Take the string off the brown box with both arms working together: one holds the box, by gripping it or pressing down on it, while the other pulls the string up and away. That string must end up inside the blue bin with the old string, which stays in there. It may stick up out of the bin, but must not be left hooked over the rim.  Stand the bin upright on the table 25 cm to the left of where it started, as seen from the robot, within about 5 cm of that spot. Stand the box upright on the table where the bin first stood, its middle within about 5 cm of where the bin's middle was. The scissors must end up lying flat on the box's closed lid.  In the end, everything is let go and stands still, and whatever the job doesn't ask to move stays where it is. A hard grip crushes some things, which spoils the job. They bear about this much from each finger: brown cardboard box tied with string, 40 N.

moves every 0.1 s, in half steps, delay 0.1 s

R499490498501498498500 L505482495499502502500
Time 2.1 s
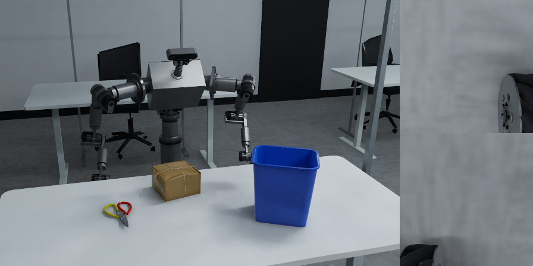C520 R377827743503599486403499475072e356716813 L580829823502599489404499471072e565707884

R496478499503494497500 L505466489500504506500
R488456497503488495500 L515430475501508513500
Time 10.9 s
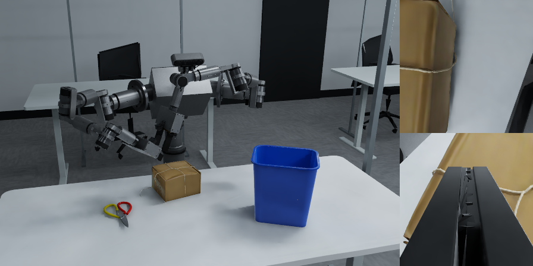C520 R454681661552564556573500432000e360631662 L452677680468593481447500585072e538601730

B519498500
B519498500
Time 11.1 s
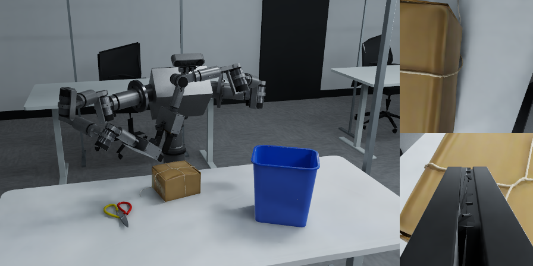C520 R455681658552564556573500432000e360631659 L453677677468593480447500585072e538601728

B519498500
B519498500
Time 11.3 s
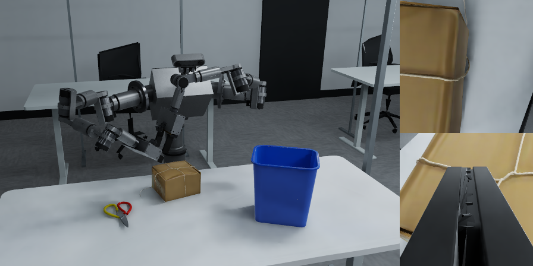C520 R455681656552564556573500432000e361631657 L453677675468593480447500585072e539601725

B519497501
B519497501
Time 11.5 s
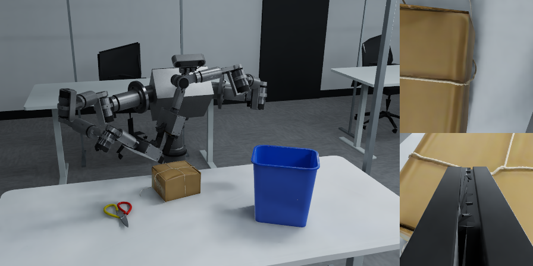C520 R456681653552564556573500432000e361631654 L454677672468593480447500585072e539601723

B518497501
B518497500
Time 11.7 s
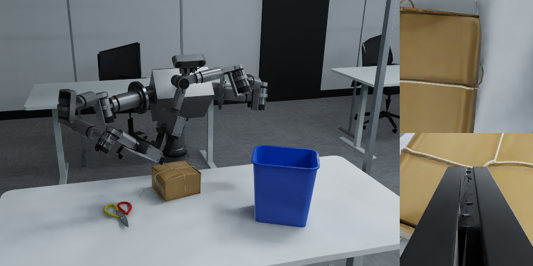C520 R456681651552564556573500432000e362631652 L454677670468593480447500585072e539601720

B518498500
B519498500
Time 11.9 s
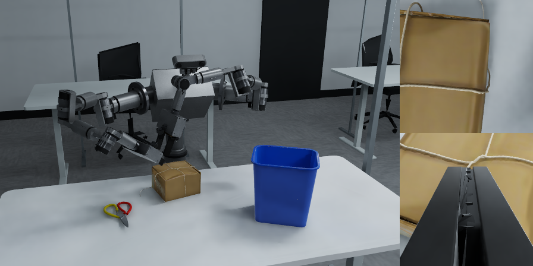C520 R457681648552564556573500432000e362631650 L455677667468593480447500585072e540601718

B519498500
B519498501
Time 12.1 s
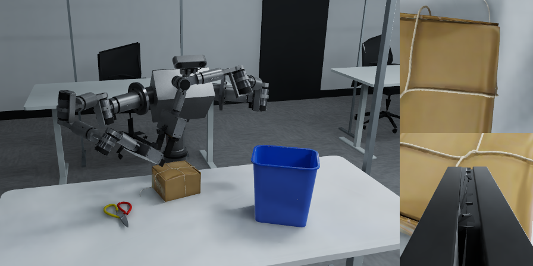C520 R457681646552564556573500432000e363631647 L455677665468593480447500585072e540601716

B519497501
B519497500
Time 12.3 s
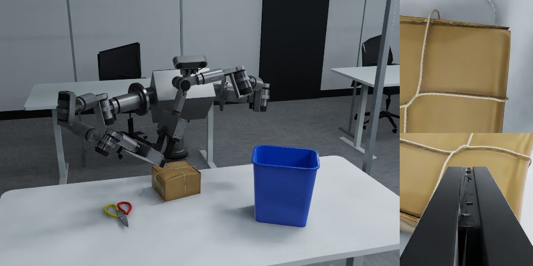C520 R458681644552564556573500432000e363631645 L456677663468593480447500585072e541601713

B519497500
B519497500
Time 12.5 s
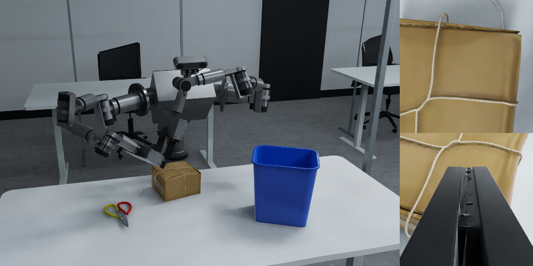C520 R458681641552564556573500432000e364631642 L456677660468593480447500585072e541601711

B518498501
B518498501
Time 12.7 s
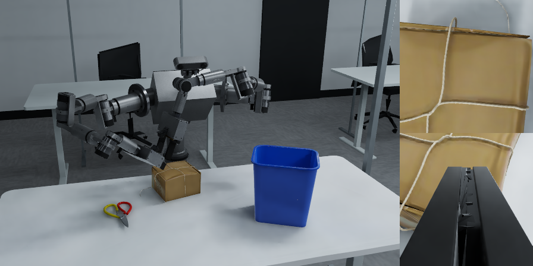C520 R459681639552564556573500432000e364631640 L457677658468593480447500585072e542601708

B513498500
B509498500
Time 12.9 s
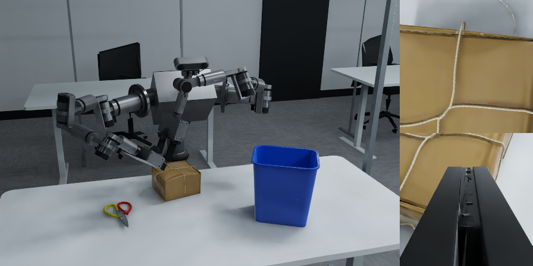C520 R459681636552564556573500432000e365631638 L457677655468593480447500585072e542601706

hold
hold
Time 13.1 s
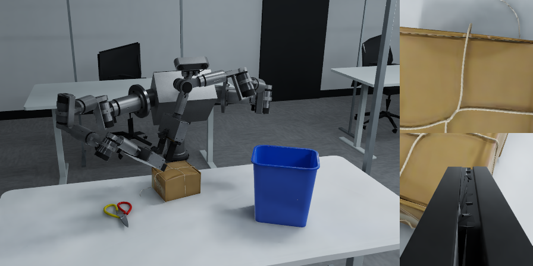C520 R459681636552564556574500432000e365631637 L457677655468593480447500585072e542601706

hold
hold
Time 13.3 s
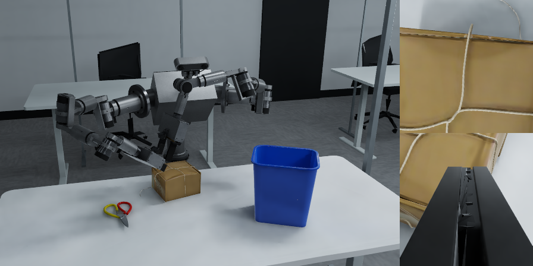C520 R459681635552564556574500432000e365631636 L457677654468593480447500585072e542601705

R509508513 L506514502500502500460
R520514526 L513528504500504500460
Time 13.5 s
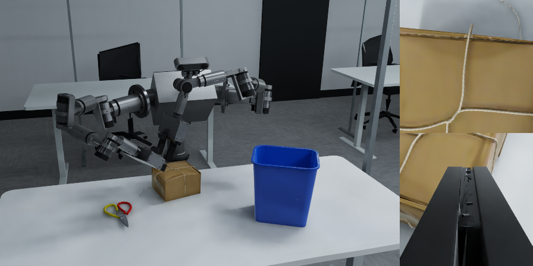C520 R460681637552564556574500432000e365631636 L458678655468593480448500585048e543601705

R524534534499500502500 L515548504500502500478
R526552534 L513562504500502500490
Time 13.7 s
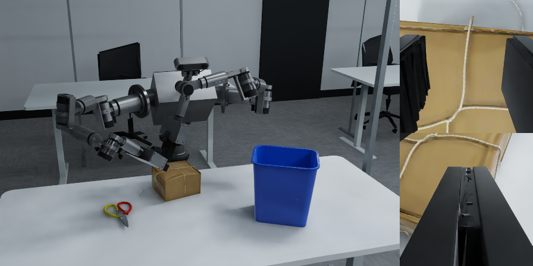C520 R463684640553564556573499432000e365632636 L459682655467592481448499586031e545602704

R514548523 L510554503
R502536507e499528498 L504538499e496506499
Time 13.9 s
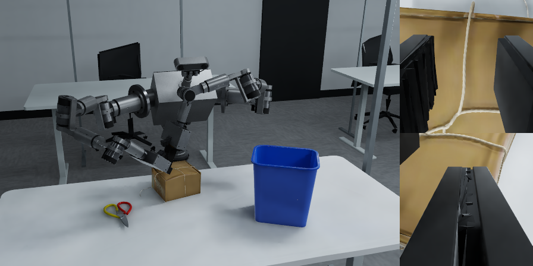C520 R465689643552564556573500432000e365634636 L460688656467593481449499586028e546603702

R500520500e499524498 L502528501e494504500
R500510500 L502524501
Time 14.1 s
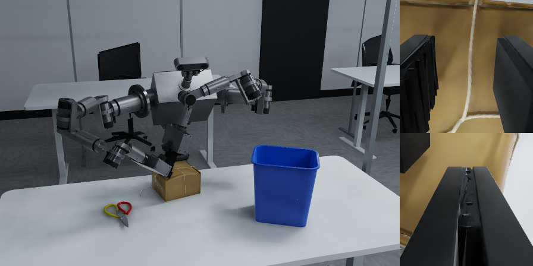C520 R465692643552565556574500432000e365636636 L461691655467593481449499586028e546603702

R498508499 L500514500500500500473
R500506500 L500506500500500500473
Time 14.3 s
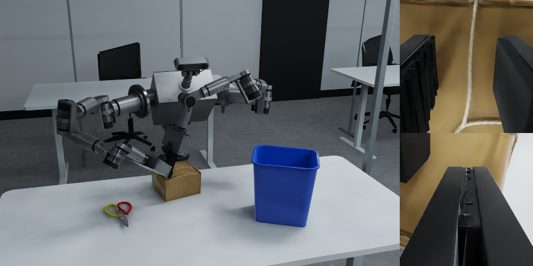C520 R465692642552564556573500432000e365637636 L460692655466592481448499585005e546603702

R500506500
R500506500 L501502502
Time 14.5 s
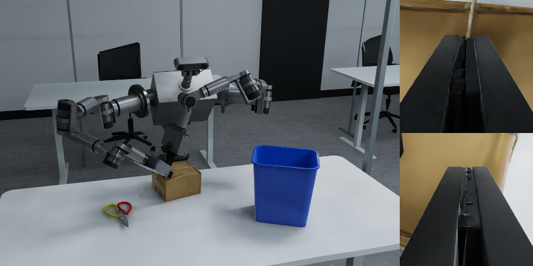C520 R465692642552564556573500432000e365637636 L460692655466592481448499586001e545603702

R500504500 L501500502
R498504499 L502500501
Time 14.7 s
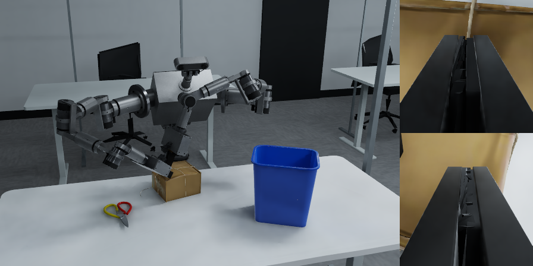C520 R465692642553564556573500432000e365637636 L460692655467592480448500586001e545603702

R498504499 L502490501
R500504500 L502480501
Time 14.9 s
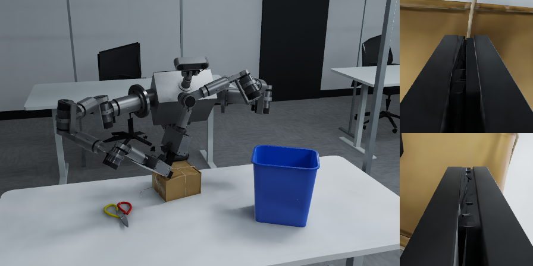C520 R465692643553564556573500432000e365637636 L460692655467592481450500586001e545603702

R499504502 L500458500
R499504502 L500438500499500502500
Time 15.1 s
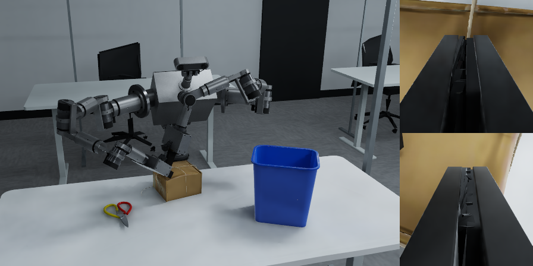C520 R466692643553564556573500432000e365637636 L461688656468593481449500586001e546602703

R498504499 L500422500499500504500
R498504499 L502414501
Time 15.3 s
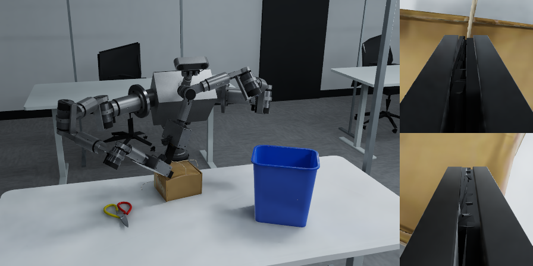C520 R466692643553564556573500432000e365637636 L461680656467592481449500586001e547599704

L502408501499500504500
L504410501
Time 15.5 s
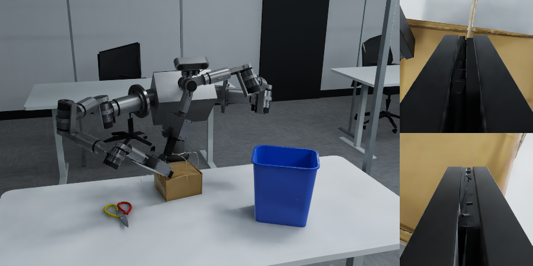C520 R466692643553564556573499432000e365637636 L462671656466592481449499586001e548596706

Re498512499 L516420496
Re498512499 L526430489499500504500e509468525
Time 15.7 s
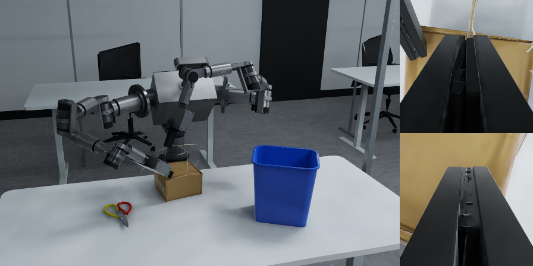C520 R466692643552564556573499432000e365637636 L463662655466592481449499586001e549593709

R494482492 L522452488e506472524
R489460487 L521468485
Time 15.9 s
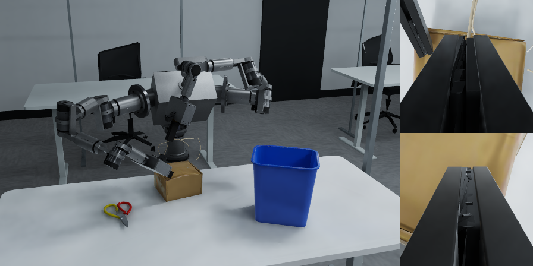C520 R465692643551565556574500433000e365638636 L465655654464591480449499586001e549590711

R494470490 L510488494
R499490498
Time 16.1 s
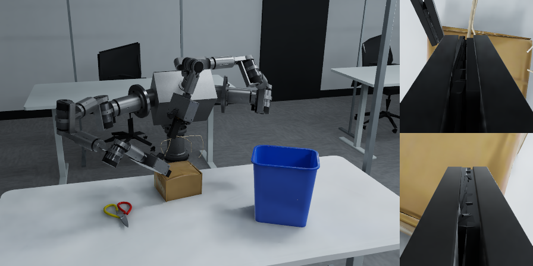C520 R464688641551565556574500433000e365637636 L467655654465591480449499586001e550589712

R500500500
hold
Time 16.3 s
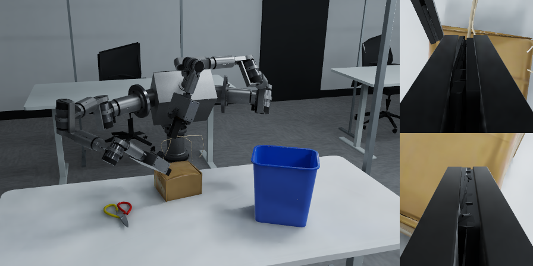C520 R464688641551565556574500432000e365636636 L467655654465591480449499586001e550589712

hold
R493500494502506509514 L512486495498500499500
R487498488504512516507 L526472491496498499500
R477492473506526529507 L552444479492498500500
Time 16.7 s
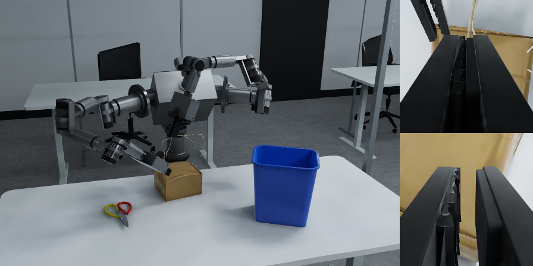C520 R462687640551567555570505429007e364635636 L469651652465591478448500586001e552587712

R467490464509536542508 L573420471487498501500
R461490456507544548514 L587406464485496500500e549456534
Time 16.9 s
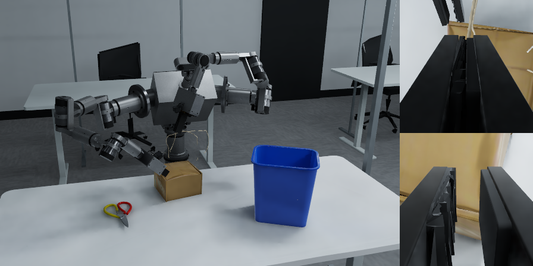C520 R458686636547572551558518420015e364632637 L477643649465590475448504585001e556584714

R457492453505548549511 L594404462485496500500e546458538
R457496453504550547513 L604412456485496502500
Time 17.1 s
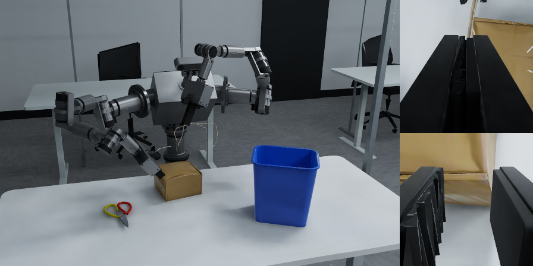C520 R453686631541580544537530412026e365627637 L486634646466589470448509585001e562580717

R457500453502554544511 L610424456485496502500
R457504453501556542512 L619446452485496500500
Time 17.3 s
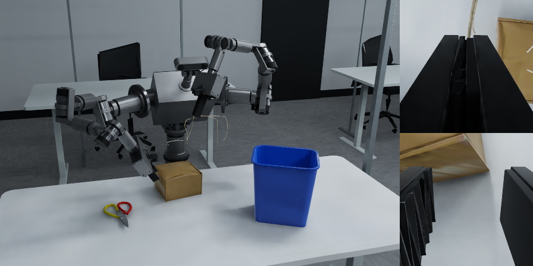C520 R449686626535586538513535407036e365624638 L498625641465587464446513583001e569577720

R457506453499556541509 L626464450485496500500
R455512452497558539511 L630482449487496501500
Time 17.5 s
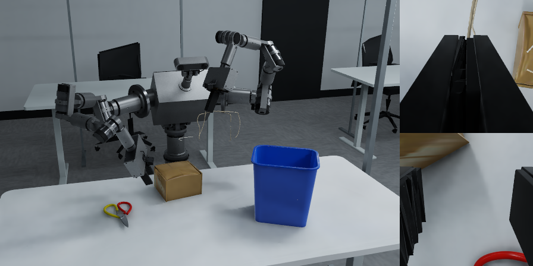C520 R444687621529591531487535407045e365620639 L511621636466585459445517582001e578575721

R455518454496560536509 L632494450488498499500e584500511
R455524454493562533509 L632500450490498499500e580506510
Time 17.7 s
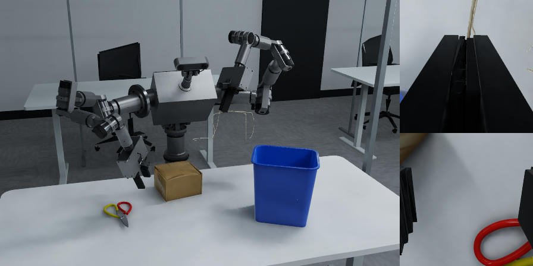C520 R439689616522595524461531413054e366618640 L525620630467583455445522581001e587576722

R457526453491562533507 L632502450489496501500
R455530454490562528508 L632502450487496501500
